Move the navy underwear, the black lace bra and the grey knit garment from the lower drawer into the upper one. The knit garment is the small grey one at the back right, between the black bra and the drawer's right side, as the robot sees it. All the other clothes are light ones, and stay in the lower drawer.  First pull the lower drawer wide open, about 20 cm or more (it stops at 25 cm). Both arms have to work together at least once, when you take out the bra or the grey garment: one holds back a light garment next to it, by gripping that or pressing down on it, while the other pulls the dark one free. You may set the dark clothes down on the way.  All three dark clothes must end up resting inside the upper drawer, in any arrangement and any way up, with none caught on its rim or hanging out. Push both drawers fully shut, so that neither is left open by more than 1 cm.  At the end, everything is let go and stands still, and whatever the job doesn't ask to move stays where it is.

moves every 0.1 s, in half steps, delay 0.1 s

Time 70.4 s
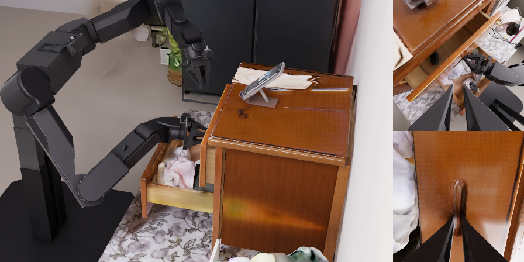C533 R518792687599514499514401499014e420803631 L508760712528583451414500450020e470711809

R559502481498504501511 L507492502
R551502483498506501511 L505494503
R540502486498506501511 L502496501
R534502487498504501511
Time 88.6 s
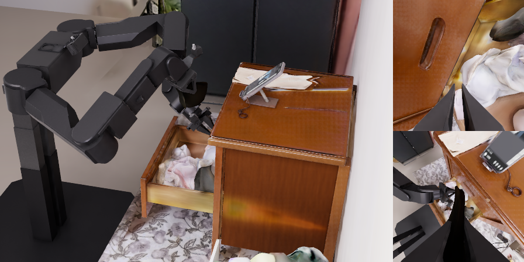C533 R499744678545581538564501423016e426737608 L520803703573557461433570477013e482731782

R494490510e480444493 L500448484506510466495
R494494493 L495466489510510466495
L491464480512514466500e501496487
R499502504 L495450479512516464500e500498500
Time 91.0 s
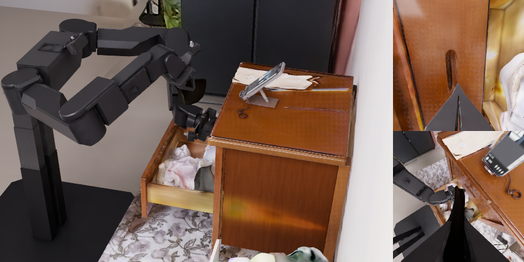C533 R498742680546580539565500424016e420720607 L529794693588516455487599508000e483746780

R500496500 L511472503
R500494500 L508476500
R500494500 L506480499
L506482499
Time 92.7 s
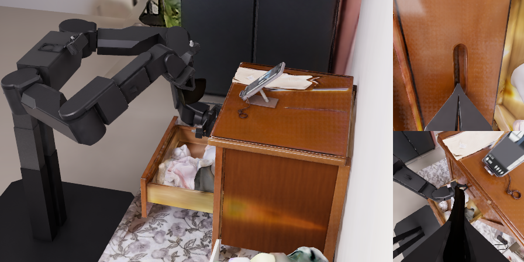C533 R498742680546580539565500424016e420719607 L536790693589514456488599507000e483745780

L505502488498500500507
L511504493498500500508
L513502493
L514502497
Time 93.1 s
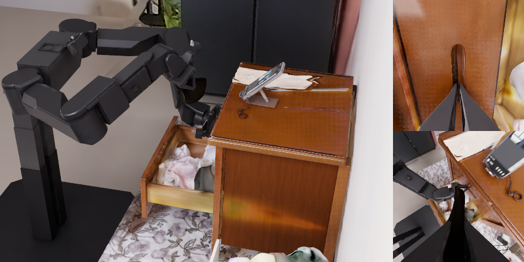C533 R498742681546580539566500424016e421719608 L536791693588515454487599508007e483745781

L514500499
L514500499
L514500499
L514500499
L514500499
L514500499
L514500499
L514500499
L514500499
L514500499
L514500499
L514500499
L510502500500496498506
L504504501500496498506
L504504501500496498508
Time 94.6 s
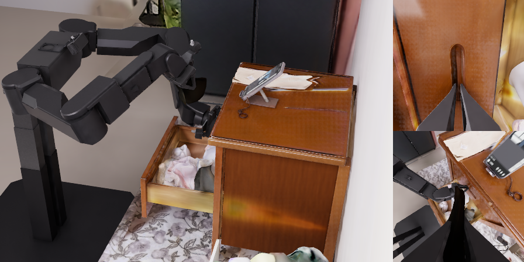C533 R498742681546580539566500425016e421719608 L536792693588515454487599508010e483746781

L504502499500498498506
L506500499
L506498499
L506500499
L506500499
L506500499498498499509
L506498499498498499509
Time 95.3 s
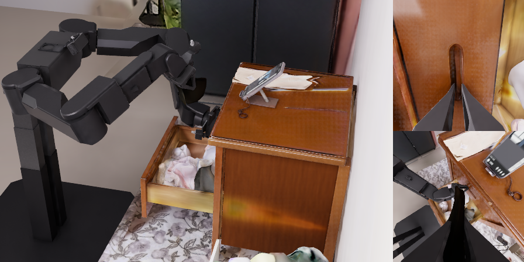C533 R498742681546580539566500424016e421719608 L535792693588515455487599508013e483746781

L506500499500498498508
L506498499500498498508
L506498499500498500508
L496498501500498500512
L486498503498498499512
L457498509498500499512
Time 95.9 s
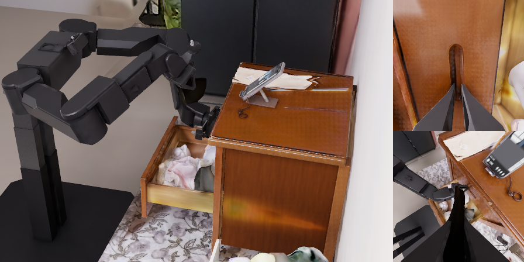C533 R498742681546580539565500424016e421719608 L535792693588515456487599508013e483746781

L427498512498502500512
L410498510499506502512
L403498508499508504512
L400498505499510504512
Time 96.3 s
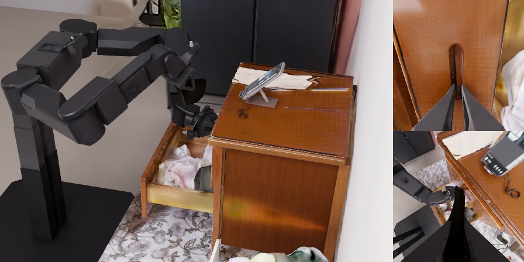C533 R498742679546580539565500424016e420719607 L526792696590513458489599507014e483747783

L398498506499510504512
L398498506499510504512e497518521
L396498506499510504512e497524521
L398494506495508505512
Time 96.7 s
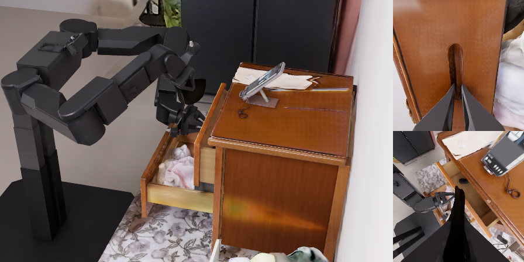C533 R498742679546580539565500424016e420719607 L513791699590513458490599509014e483748786

L396498506495510505512
L396498504497510505512
L394498505498510507512
L400498503498512507512e493544512
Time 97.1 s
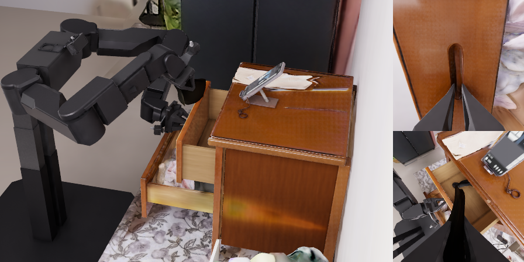C533 R498742679546580539565500424016e420719607 L501791703590512459490599508014e483751788

L410498505497512505512e492552517
L418496501494510508512
L426496500496510507512
L435496498497510505512
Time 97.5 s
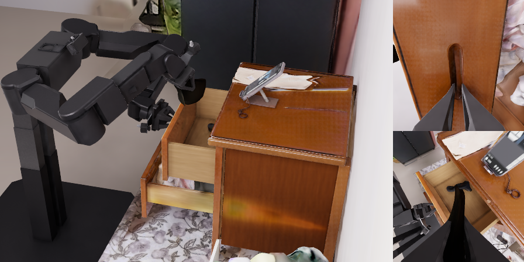C533 R498742679546580539565500424016e420719607 L488791706590512459490599508014e481758790

L445498496497510505511e490544511
L451496494496510507512e486552516
L451496494496510507512
L451496496496510507511
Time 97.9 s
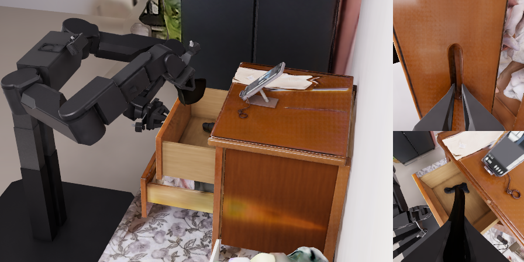C533 R498742680546580539565500424016e420719607 L485791707590512459490599509014e480763792

L451496496495510505511e483552513
L451496496495508505511e478562518
L451496496494508508512
L457496494496510507511
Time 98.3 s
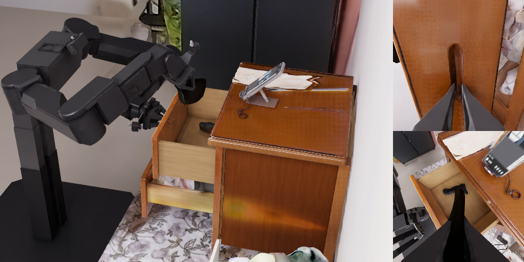C533 R498742680546580539565500424016e420719607 L481791708590513459490599508014e477771795

L466498494497510505511e494518500
L467498494497510505511e494518500
L467498494497508505511
L467498494497508505511
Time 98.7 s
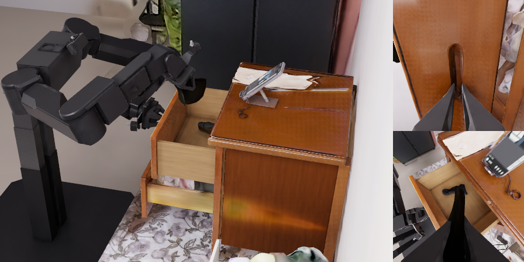C533 R498742680546580539565500424016e420719607 L481791708590513459489599508014e476773796

L467498494497510505511
L473498492497508503511
L480498493499506502511
L486498493499504502511
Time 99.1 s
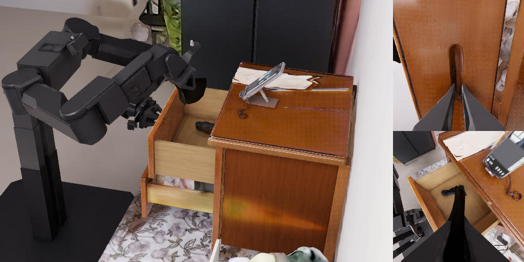C533 R498742681546580539565500424016e421719608 L478791708589514457489599507014e476774797

L492498494498502500511
L494498493498502500511
L495498495500502500511
L495498495500502500511
L495498495500502500511
L495496495498502500511
L495496495498502500511
L495498495500502500511
L497498495500502500511
L497498495500502500511
L497498495500502500511
R505528503 L497498495498502500511
R508558508500498500490 L497498495498502500511
R506576509 L497498495500502500511
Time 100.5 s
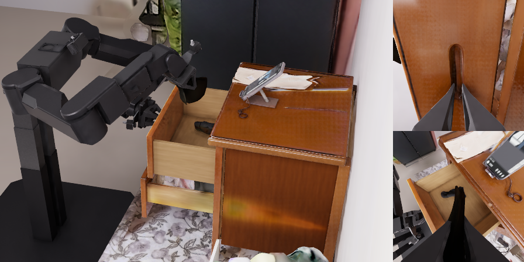C533 R499743681547579540565500424016e421720608 L477791708589514457488599507014e476774797

R503586512497494505490 L497498495500502500511
R502578516498494500490 L497498495500502500511
R501572514 L497496495500502500511
R498576515499494502490e517548502 L497498495500502500511
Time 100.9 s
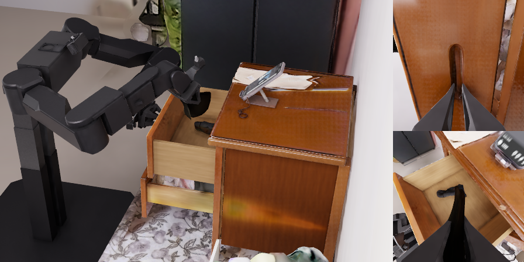C533 R502757682546579541566500425016e424727608 L477791708589514457488599507014e476774797

R502576516499494502490e517552502 L497496495498502500511
R498564519500494502490 L497496495498502500511
R502556516 L497498495500502500511
R505560511 L497498495500502500511
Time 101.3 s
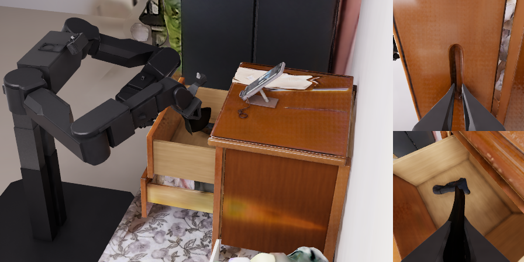C533 R503771683545579541567501426016e426735608 L477791708589514457488599507014e476774797

R500556508 L497498495500502500511
R496560509499496504490 L497498495500502500511
R503546505 L497498495498502500511
R505546503 L497496495498502500511
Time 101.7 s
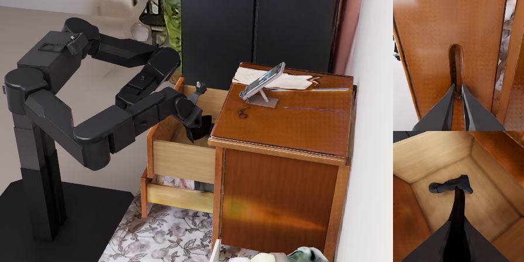C533 R503780684545579542568500427016e427739608 L477791708589514457488599507014e476774797

R500538502e507528504 L497498495500502500511
R501528504e505526505 L497498495500502500511
R503522505 L497498495500502500511
R505516505 L497496495500502500511
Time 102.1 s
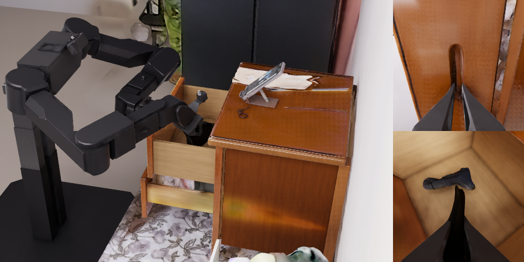C533 R503787684544580541568500427016e428743608 L477791708589514457488599507014e476774797

R503516505 L497496495500502500511
R503516505 L497496495498502500511
R501520506 L497496495498502500511
R503520503 L497498495500502500511
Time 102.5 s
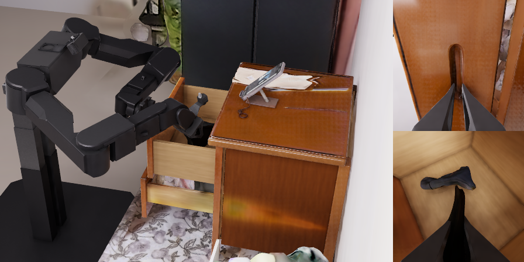C533 R504789684544579542568500427016e428745609 L477791708589514457488599507014e476774797

R501518504 L497498495500502500511
R501514504 L497498495500502500511
R499510504 L497496497500502500511
R499506504 L497496495498502500511
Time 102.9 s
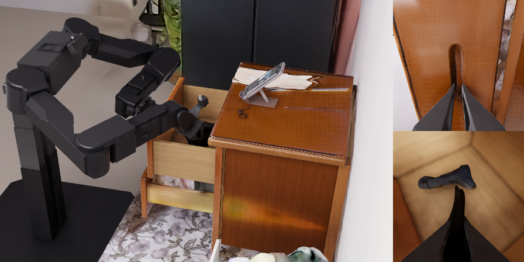C533 R504791684544579542568501427016e428746609 L477791708589514457488599507014e476774797

R499508504 L497496495498502500511
R499506504 L497498495500502500511
R499506504 L497498495500502500511
R499506504 L497496495500502500511
L497498495500502500511
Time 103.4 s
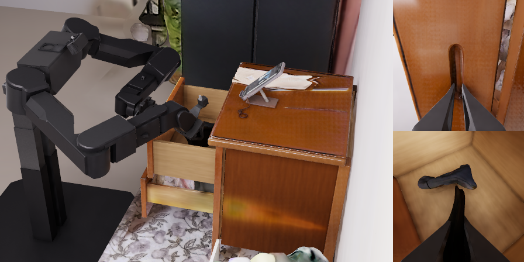C533 R505791684544579542568500427016e428746609 L477791708589514457488599507014e476774797

L497496495498502500511
L497496495498502500511
L497498495500502500511
L497498497500502500511
L497498497500502500511
R498502500499500502530 L497498497500500500511
R500502500499500502530 L497498495500502500511
R500500500500500500524 L497496495498502500511
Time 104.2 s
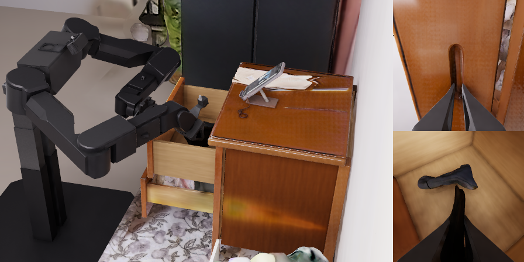C533 R504792685544580542569500427030e428747609 L477791708589514457488599507014e476774797

R501492498501502498505 L497496495498502500511
R501490496 L497498495500502500511
R500490498 L497498497500502500511
R500492498 L497498497500502500511
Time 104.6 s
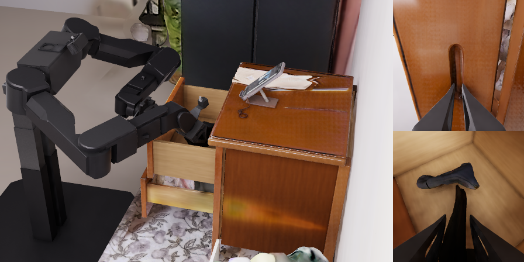C533 R504793685544580542568500427044e429746610 L477791708589514457488599507014e475774797

R500462498 L497498497500502500511
R495434497 L497496495500502500511
R496406501 L497498497500502500511e487526507
R499428502 L497496495498502500511e484534510
R495438503 L497498497497500503511
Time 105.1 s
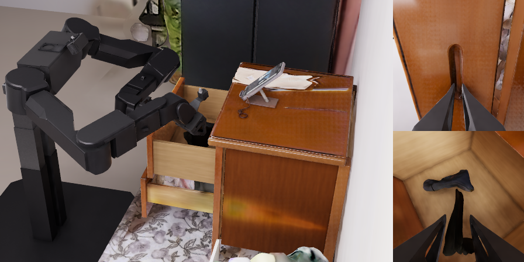C533 R504783684544580540568499427044e428742609 L477791708589514457489599508014e475776798

R490436500 L497498497498500500511
R494418499e493478498 L497498497500502500511e485526508
R494412493501498498500e490478494 L497498497500502500511e482534511
R491424490 L498498499497500503511
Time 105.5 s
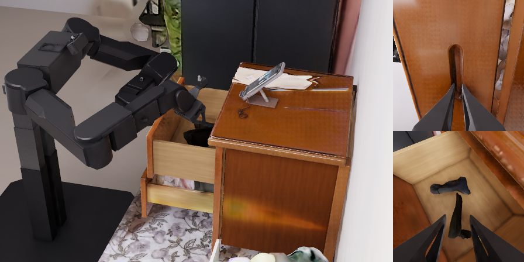C533 R503773684543581540568500427044e427738608 L477791708589514457488599508015e472780800

R495442481500498500507 L527498491498502500511
R497456470500498498507 L555500482500502500511
R501476471 L570500483501498498511e498498509
R500484467500502502505 L586500483503494497511e500498502
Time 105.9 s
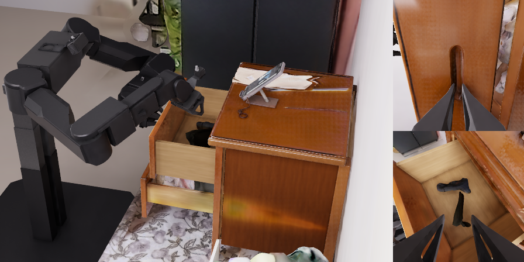C533 R501765681541582540571499430050e425735607 L480791707588515454487599507015e471782802

R498486467499500504505 L591500485500492498511
R500486465 L581502487501492498511
R501488463500502502506 L585502486503494497511
R497490464499498502506 L593500484504494499511
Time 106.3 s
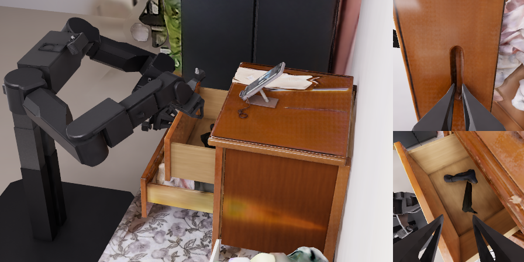C533 R500764676539583539572499431056e423735605 L492791704588514454487599506015e471782803

R500488467 L587500487503494497511
R500488467500502502506 L585500488503494497511
R496490466501500504505e481478490 L591500486503494497511
R498490467500500502500e484476492 L585500488504492499511
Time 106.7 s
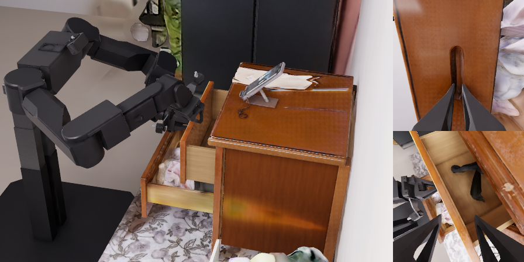C533 R499764671536585539574499433063e420734604 L504791701587514454487599506015e472779801

R501500463497502503506 L587500487504492499511
R500512465499502504506 L592500488501494498511
R499514471 L584498490501494498511
R502526473499502504500 L584500490504494499511
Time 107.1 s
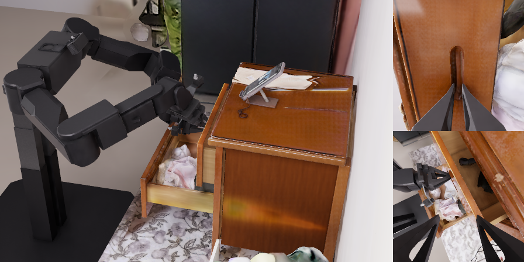C533 R499764665536585538575499434069e418732602 L517791697588514454487599506015e474777798

R502544475 L590500491504494499511
R503548479 L584498492504492499511
R503558479497502505500 L565498497504492499510
R505568480e502518500 L554498501502494500511
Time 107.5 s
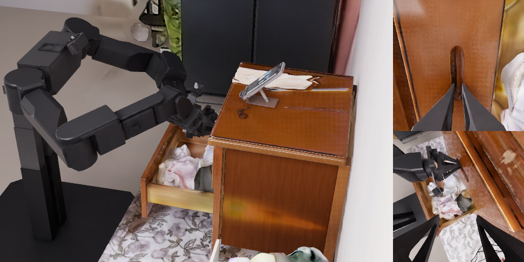C533 R499771662534586538575499434069e417735601 L529792694588514454488599506015e476775794

R504566485 L546498501502494500511
R504570483498504507500 L538498503502494500500
R508570484 L530496505
R505576488 L528498506
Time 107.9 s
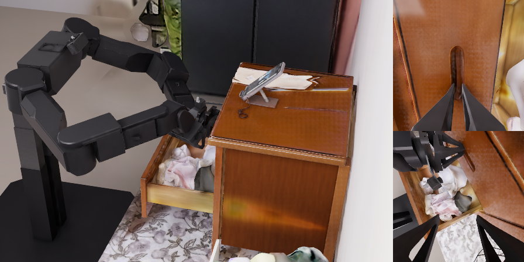C533 R500783660533587537575499434069e418738601 L533792693588514454488599506015e477774792

R502556493 L526498506
R503542495 L524498506502496500496e507480494
R507536496 L522498507
R504540499499500502500 L523498509506496499500
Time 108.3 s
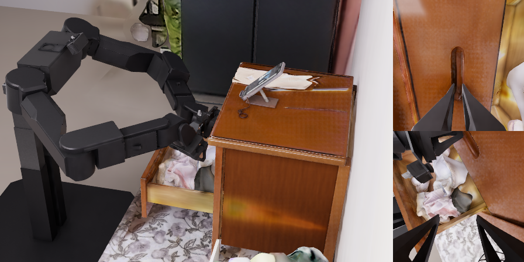C533 R501793659533587536574499433069e418743601 L533792692587514453487599505014e477773791

R502538500e510526506 L533496525505490497500
R504528501e507522504 L539494534503488497500
R505520505 L533494527503490497500
R509510502 L522498521504494499500
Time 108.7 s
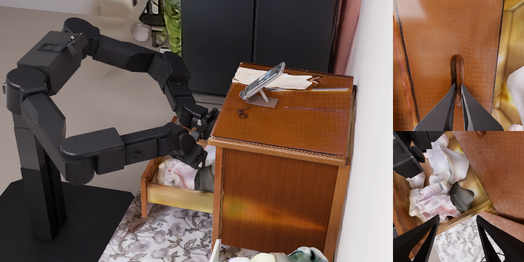C533 R500800657532588535574500433069e418747602 L534792690587514453487599506012e478772789

R507510502 L516498517
R505516503 L516496517
R505516503499500502500 L514498515
R505512503 L512498514
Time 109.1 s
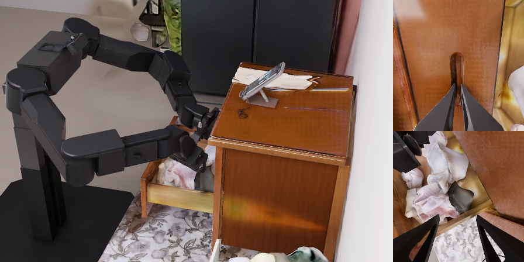C533 R500802657532588535574500433069e418748602 L535792690587514453488599507012e478772789

R505504503 L508498508
R502504501 L508498508
L508498508
L508498508
L508498508
L508498508
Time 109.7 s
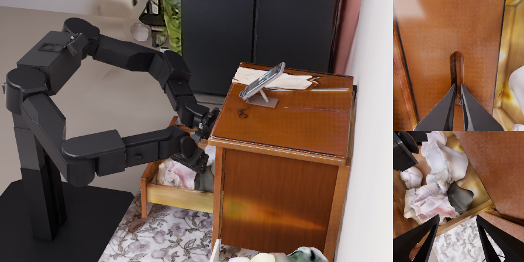C533 R501803657532588535574500433069e419748602 L535792691587514454488599507012e478772789

L508498508
L508498508
L508498508
L508498508
L508498508
L508498508
L508498508
R514514505499510502500 L508498508
R529532509497520503500 L508498508
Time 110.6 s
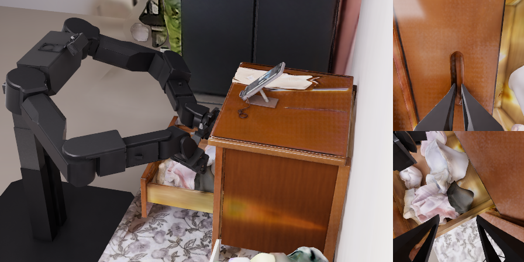C533 R502804657532588534573500432069e420749603 L535792691587514454488599507012e478772789

R527544518497516505500 L508498508
R519546518499510504500 L508498508
R516544506 L508500508
R511544503 L508498508
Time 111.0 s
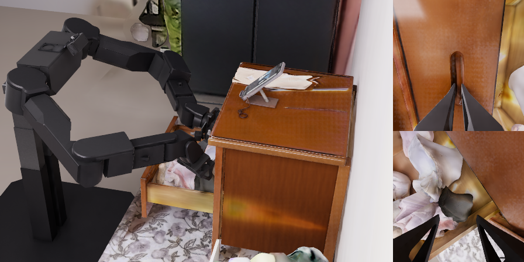C533 R506812660534590529566500425069e425752607 L535792691587514454488599507012e478772789

R507542504 L508498508
R507536504 L508500508
R505526505 L508498508
R504514501 L508500508
